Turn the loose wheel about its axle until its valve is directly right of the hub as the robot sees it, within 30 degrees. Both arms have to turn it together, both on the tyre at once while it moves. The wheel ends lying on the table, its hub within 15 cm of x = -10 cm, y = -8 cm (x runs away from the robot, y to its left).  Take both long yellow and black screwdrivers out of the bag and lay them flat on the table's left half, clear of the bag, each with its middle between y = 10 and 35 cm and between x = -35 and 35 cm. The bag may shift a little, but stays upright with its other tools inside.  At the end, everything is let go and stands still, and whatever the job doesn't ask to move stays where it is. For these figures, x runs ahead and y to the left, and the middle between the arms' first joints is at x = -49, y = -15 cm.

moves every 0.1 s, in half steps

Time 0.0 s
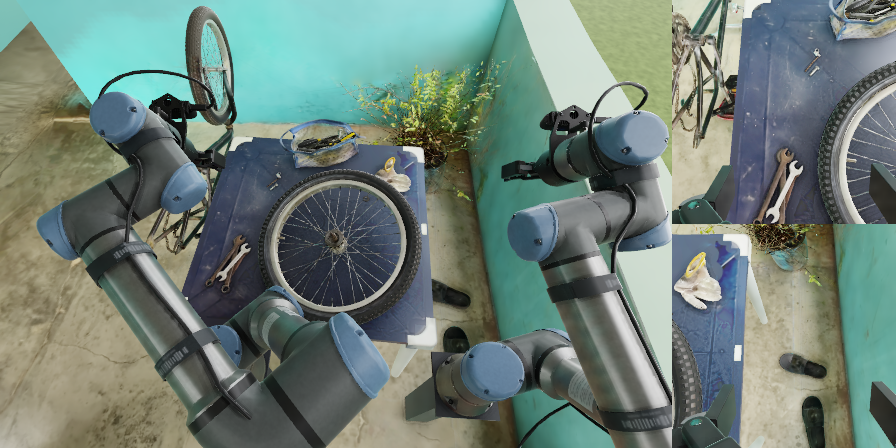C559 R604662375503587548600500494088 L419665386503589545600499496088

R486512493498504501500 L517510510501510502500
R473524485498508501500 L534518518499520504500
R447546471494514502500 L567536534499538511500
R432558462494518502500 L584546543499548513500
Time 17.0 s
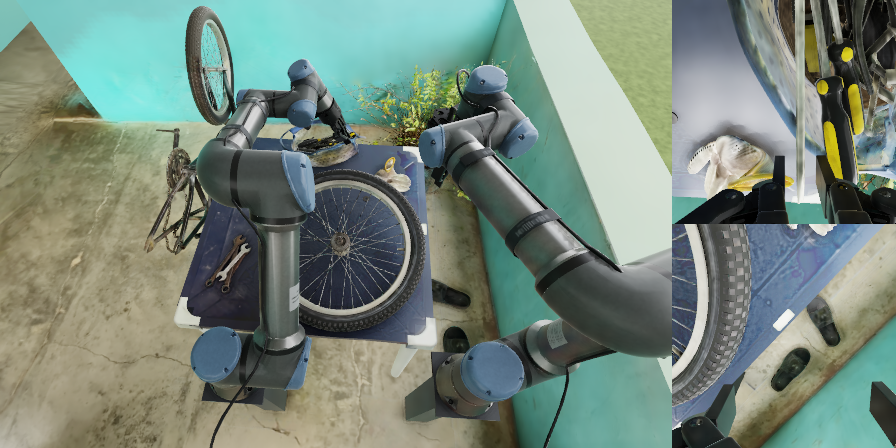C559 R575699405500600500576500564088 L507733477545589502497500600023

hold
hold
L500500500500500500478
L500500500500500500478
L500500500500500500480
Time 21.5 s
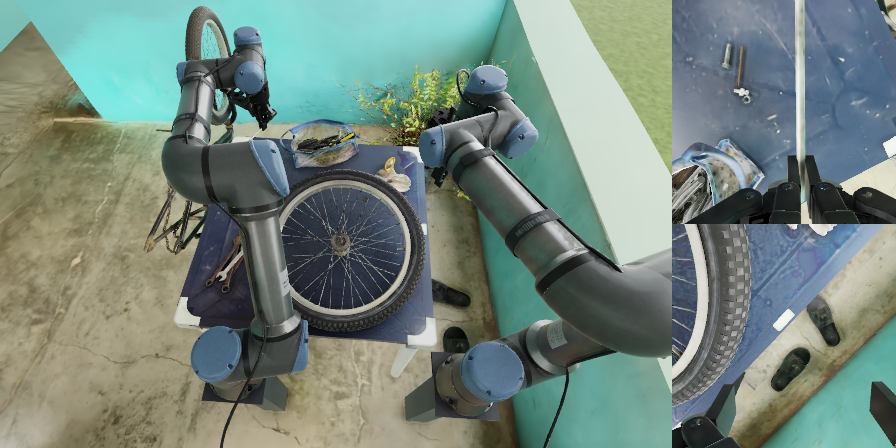C559 R575699405500600500576500564088 L434723481497600494417501556006

L405596507497450503495
L413604507498450501495
L422610504500452500495
L424610504500452500495
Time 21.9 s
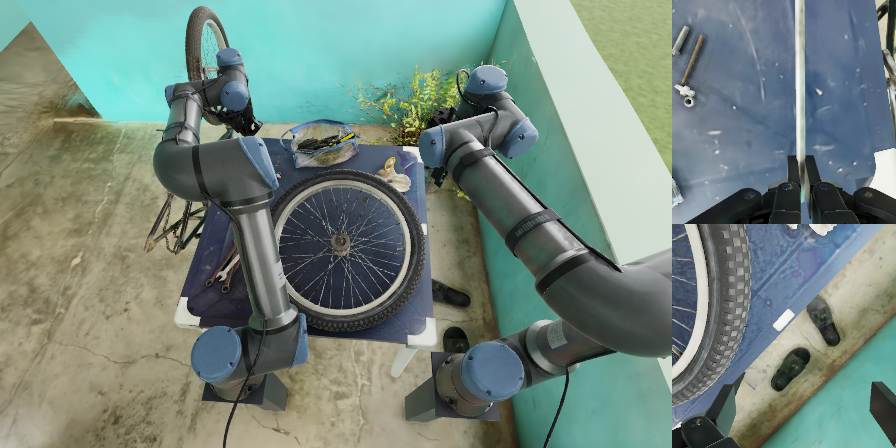C559 R575699405500600500576500564088 L415742482498600492403500524006

L443600503498464501495
L457594503498474501495
L482578501500488500495
L491570498
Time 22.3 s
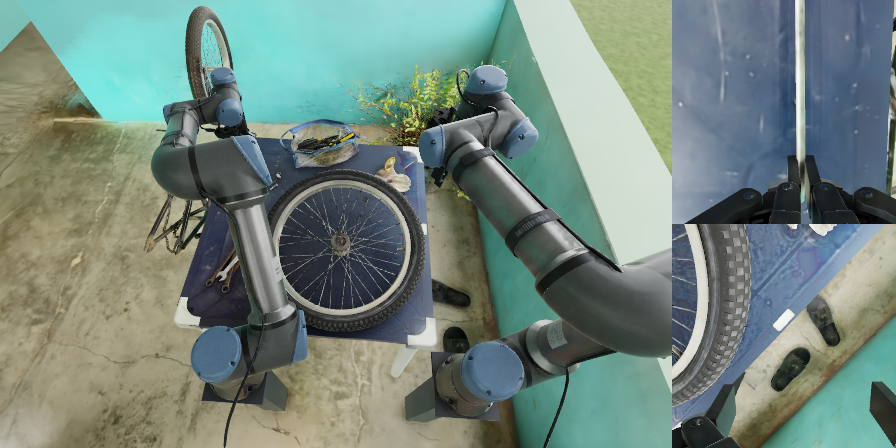C559 R575699405500600500576500564088 L408758483499600492400500509006

L501550498
L500540500
L500522500
L499514498
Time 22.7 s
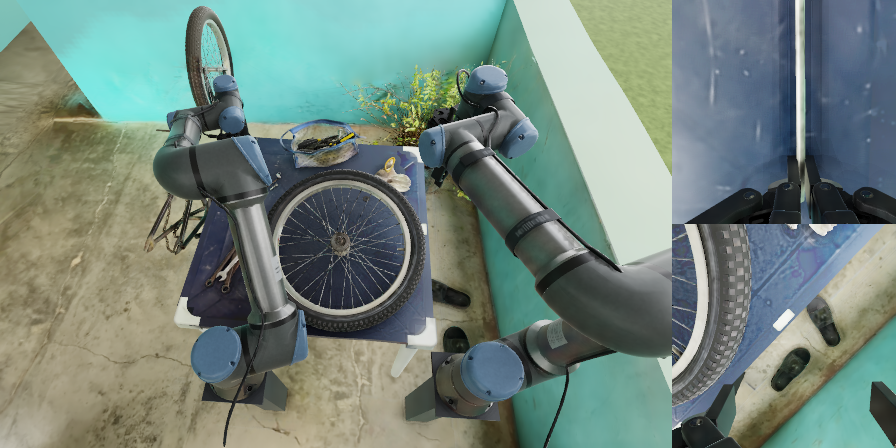C559 R575699405500600500576500564088 L408763483499600492400500509006

L499506498
L499506498
L500504500
L500504500
L500504500
hold
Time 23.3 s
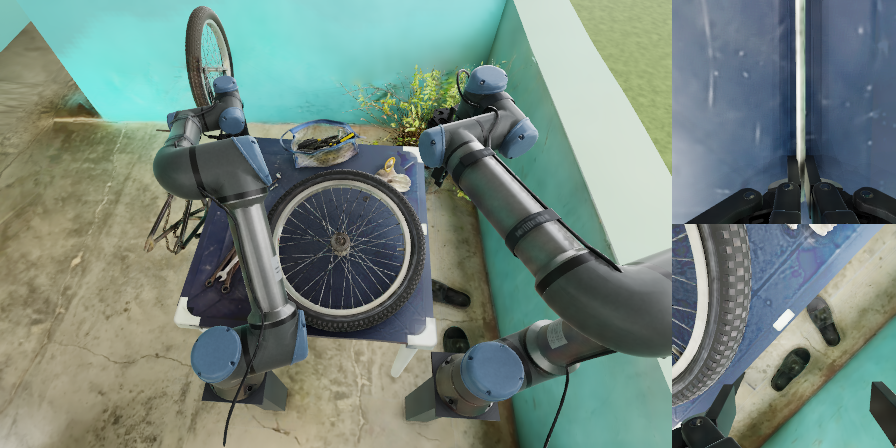C559 R575699405500600500576500564088 L408764482499600492400500509006

hold
L500500500500500500523
L500500500500500500523
L500500500500500500523
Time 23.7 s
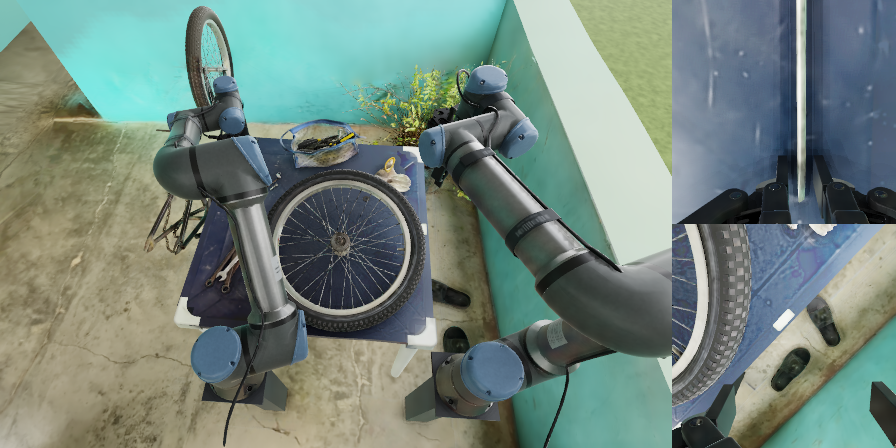C559 R575699405500600500576500564088 L408764482499600492400500509024

L500498500500500500510
L502478499
L502456499
L515418502501506498500
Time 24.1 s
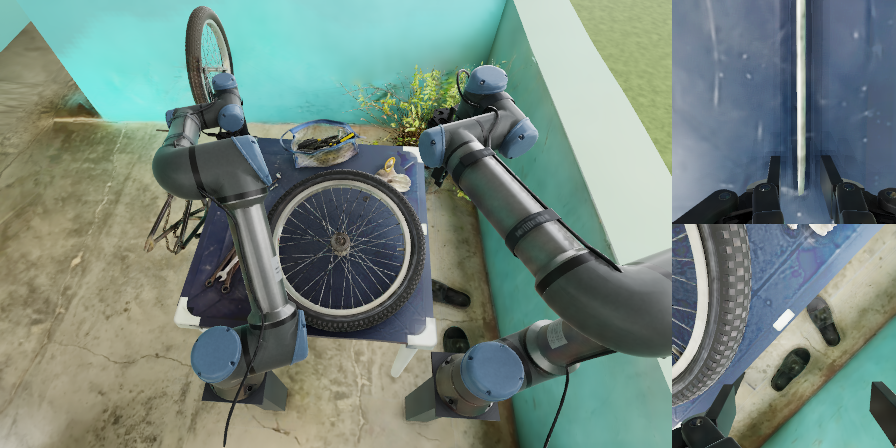C559 R575699405500600500576500564088 L408761482499600491400500509029

L526394505503512497500
L556382510507528494500
L578386512508538492500
L601394514509550489500
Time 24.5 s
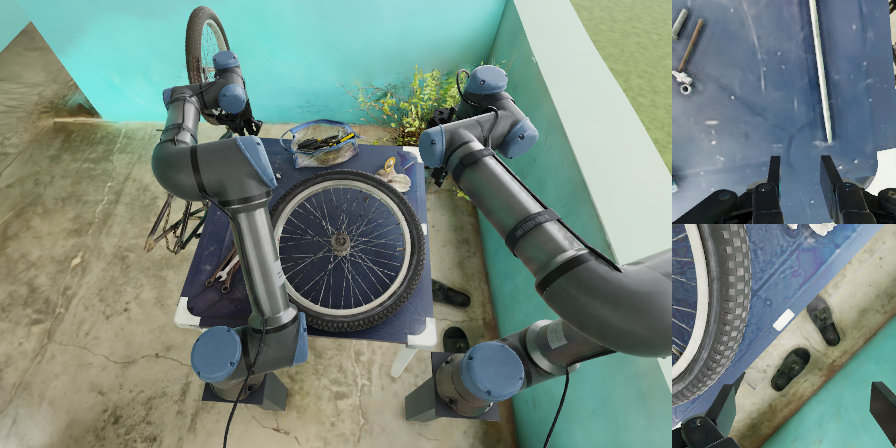C559 R575699405500600500576500564088 L417742484502600494403503523029

L609398514511552489500
L620410509511556489500
L628420507511556489500
L637440500511556489500
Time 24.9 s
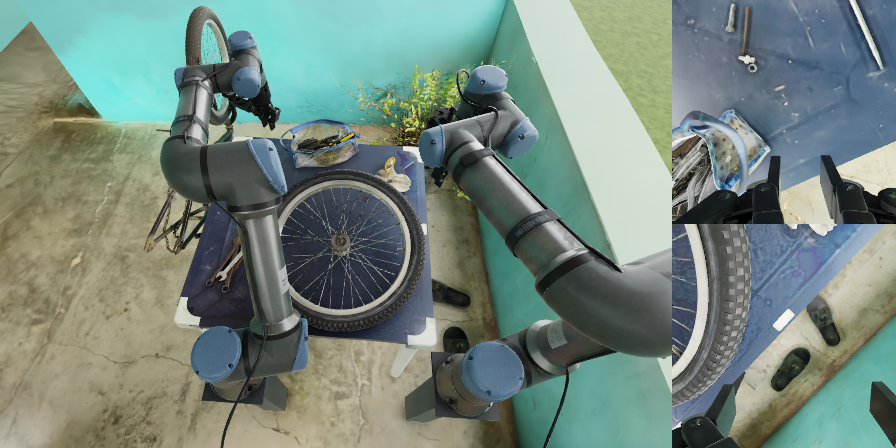C559 R575699405500600500576500564088 L438726486508600499416507555029

L641454499513556488500
L645472492513556488500
L646484489513556488500
L650494486511556489500
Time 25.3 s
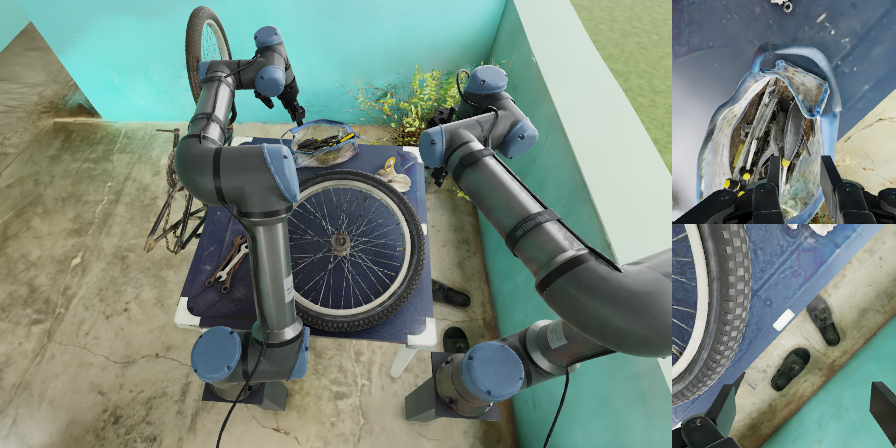C559 R575699405500600500576500564088 L467720485517598503445507583029

L648500487511556489500
L638512488509550489500
L625526489509544489500
L587540493506528492500
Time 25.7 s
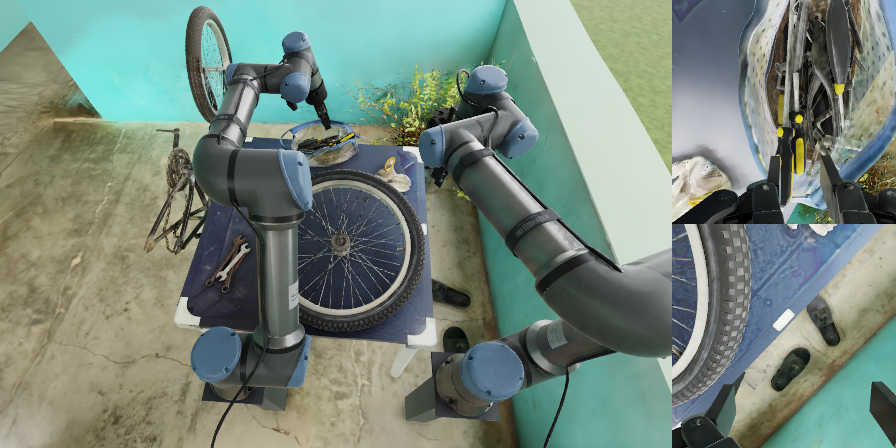C559 R575699405500600500576500564088 L491723483525597503473504596029

L555546496503516497500
L520534499
L510516497
hold
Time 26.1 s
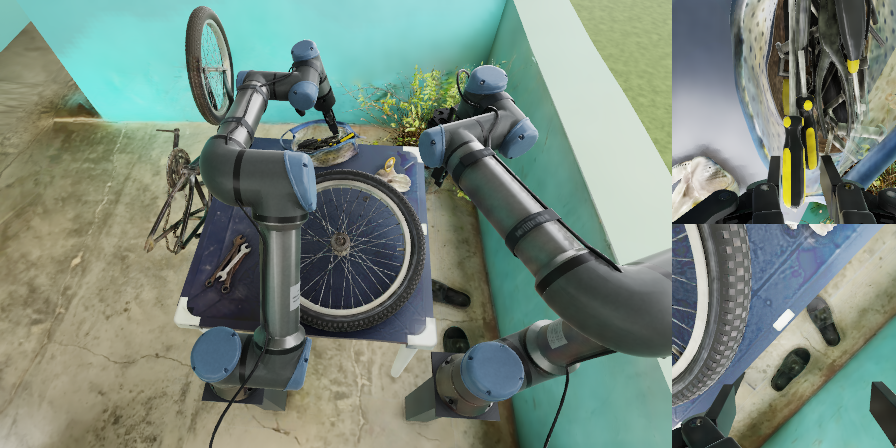C559 R575699405500600500576500564088 L496727483526597503477503597029

hold
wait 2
L502514499
L502528501500498500500
L502542501
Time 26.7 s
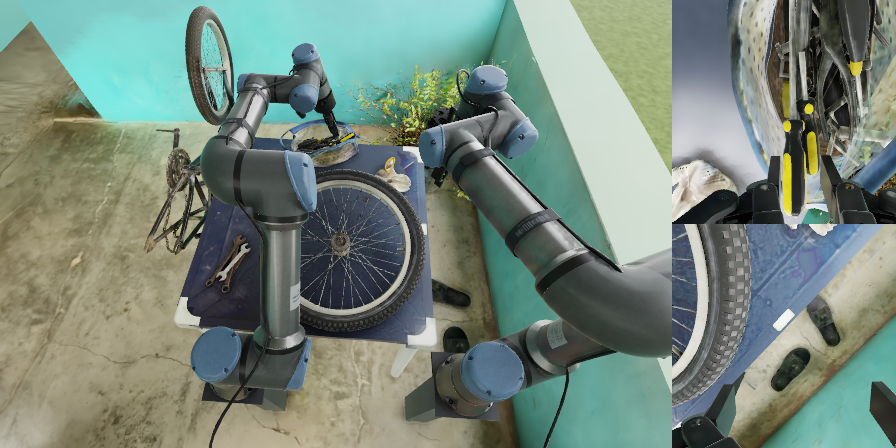C559 R575699405500600500576500564088 L496730483526597503477503597029

L502546501
L508544500
L513542501500498500500
L516538500
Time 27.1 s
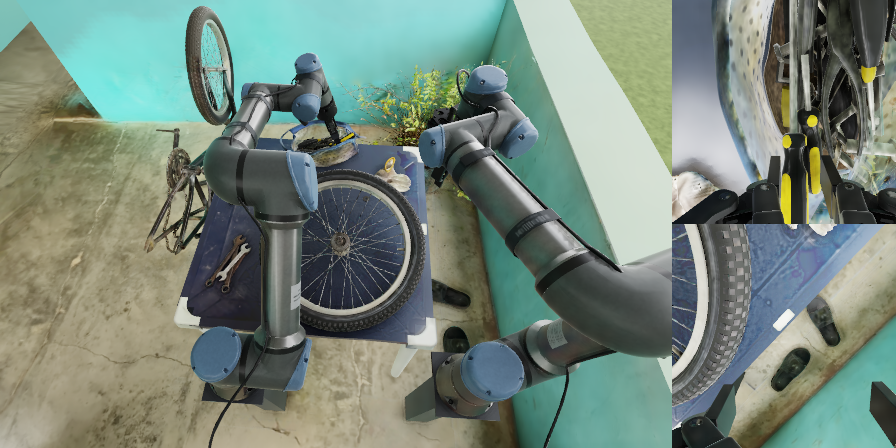C559 R575699405500600500576500564088 L497738483526597504476503597029

L516534500
L514528498
L512524499
L508516498
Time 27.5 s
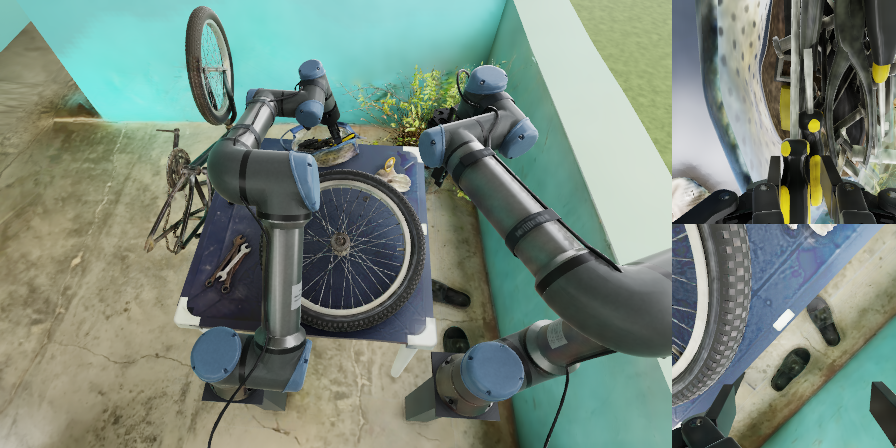C559 R575699405500600500576500564088 L499742483526597504476503597029

L506510498
L501506498
L501506498
L501506498
L501506498
L501504498
L501504498
L501504498
L501504498
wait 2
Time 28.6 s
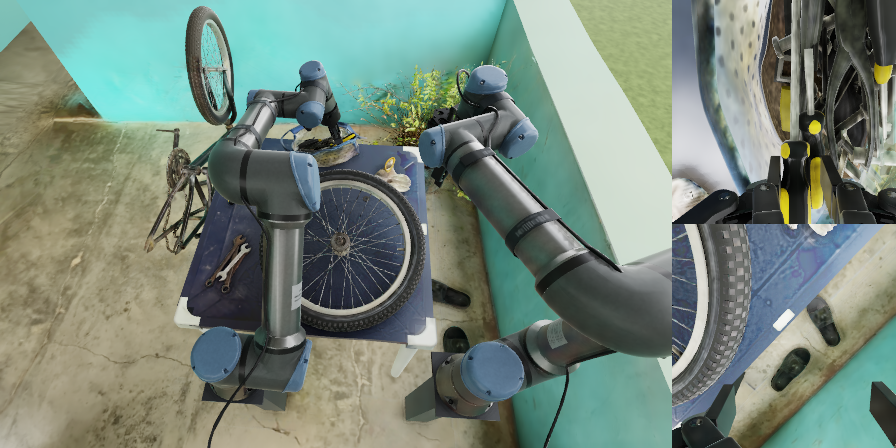C559 R575699405500600500576500564088 L500743483526597504475503597029

hold
L501502498500500500472
L501502498500500500472
L502500499500500500474
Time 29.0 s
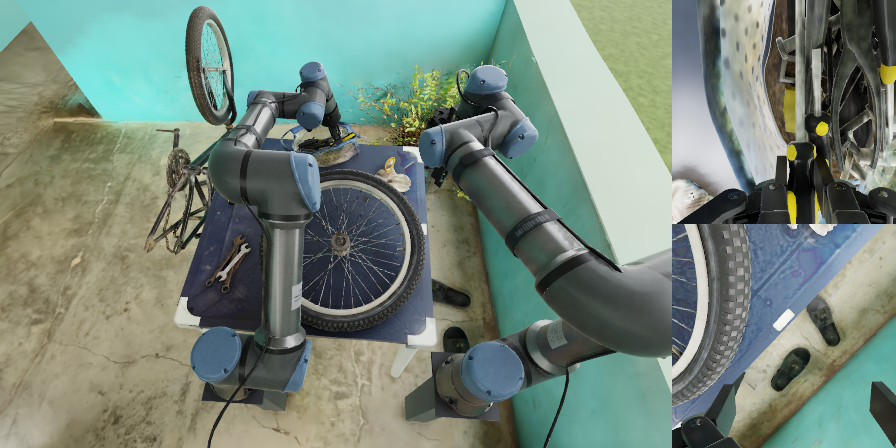C559 R575699405500600500576500564088 L500743483526597504476503597020

L499498502500500500481
L498498501500500500481
L498498501500500500481
hold
L499478502
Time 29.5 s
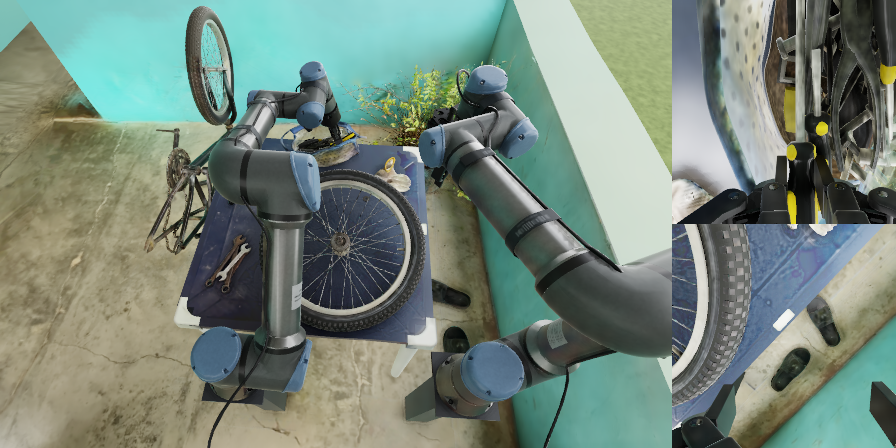C559 R575699405500600500576500564088 L500743483526597503476503597020

L499460504
L515442508
L530438513
L543430513501498504490
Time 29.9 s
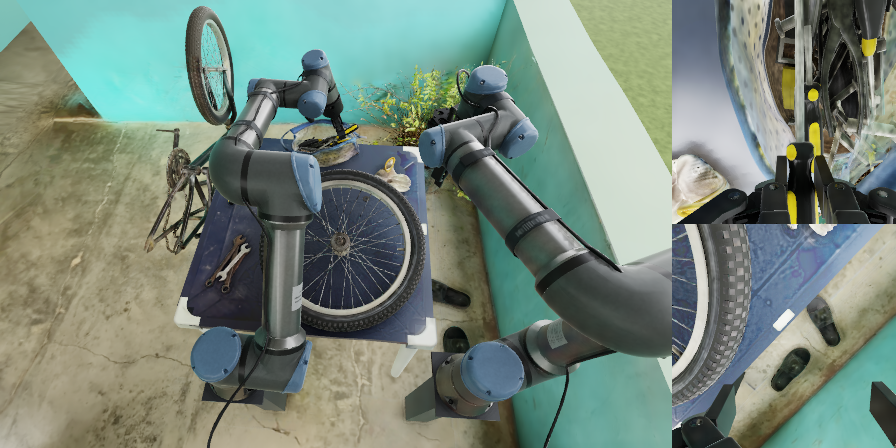C559 R575699405500600500576500564088 L503733484526597504475503597020

L545430513502498508490
L524416506505496517490
L504406501507494525490
L487414497505494526490
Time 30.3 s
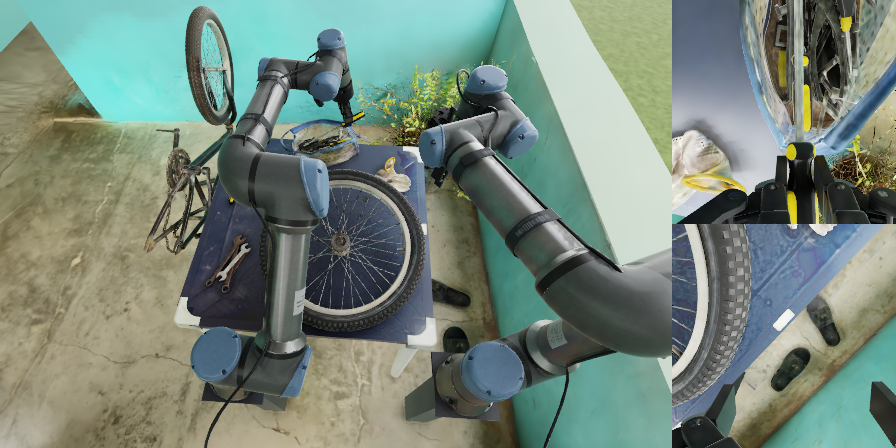C559 R575699405500600500576500564088 L506719485514599507473497596020

L487424497506494521490
L491458498503498512490
L499482496502498506490
L502494499
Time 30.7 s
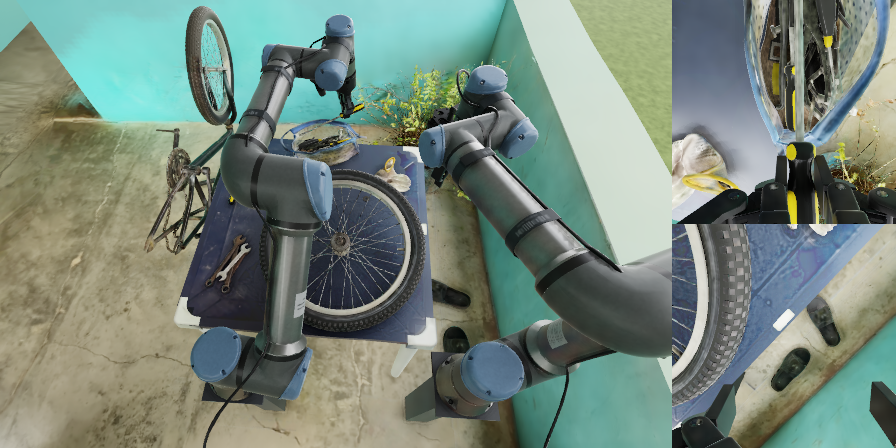C559 R575699405500600500576500564088 L505711485507599509471494596020

hold
hold
hold
L479498498499494502490
L457498493495488503490
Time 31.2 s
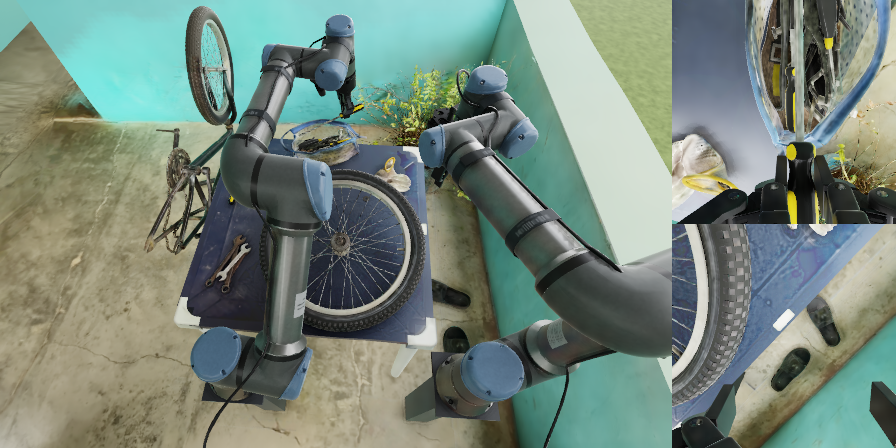C559 R575699405500600500576500564088 L503711485506600508469494595020

L417496485491476506490
L393494481488470509490
L370492477487462512490
L359490476485460512490
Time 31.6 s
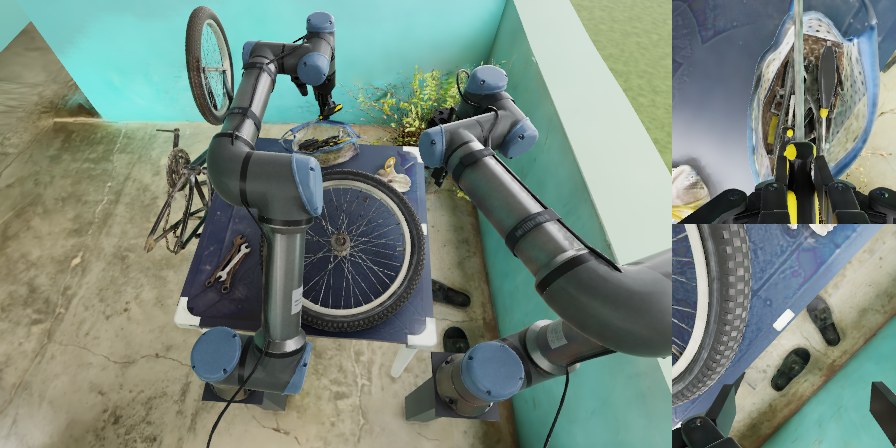C559 R575699405500600500576500564088 L484711481499600501452499588020

L354490475485458512490
L354490475483458513490
L356498475485458512490
L356504475485456512490
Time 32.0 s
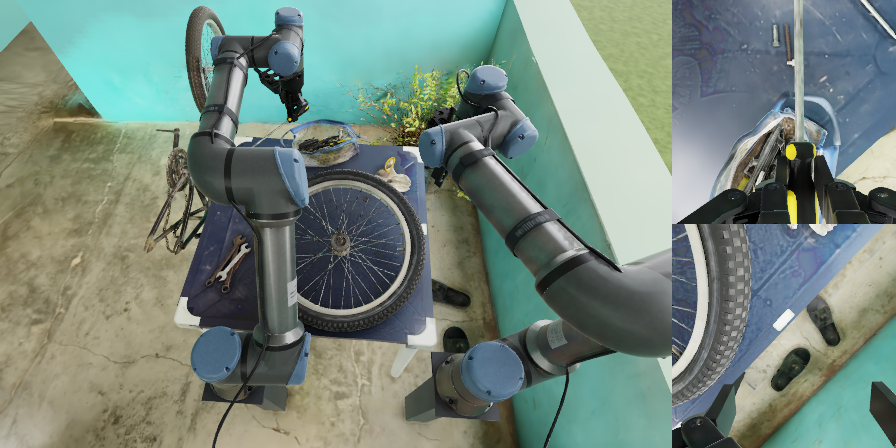C559 R575699405500600500576500564088 L457709477492599489430502572020

L362530473487454512490
L369542475487450512490
L388574476490450509490
L404590481491450506490
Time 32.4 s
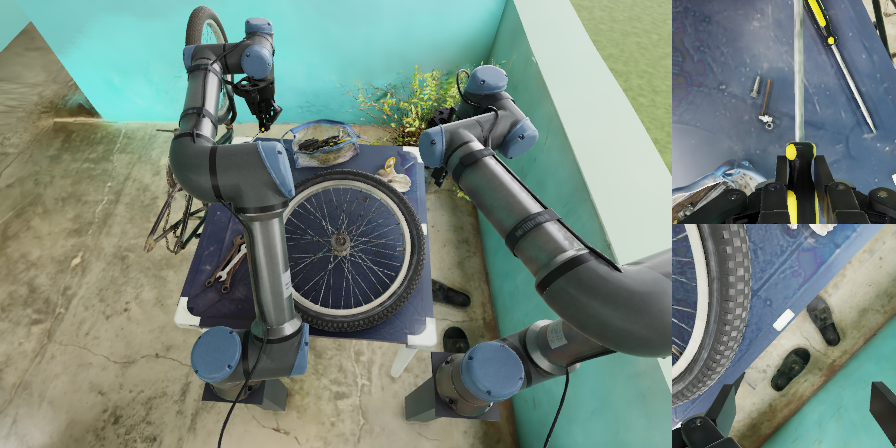C559 R575699405500600500576500564088 L437716473490597480413501550020

L429614484497454503490
L445622488499456502490
L460628488500460500490
L463628487500462500490
